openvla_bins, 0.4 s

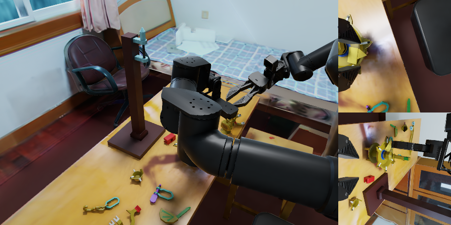R 263 -46 1041, -81 57 -12, -54 -65 53, 35. L 106 109 892, -3 81 58, -77 35 -53, 43. Camera 760, 0 -79 -61

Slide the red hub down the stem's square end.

128 128 128 128 128 128 83 128 117 121 129 128 128 102
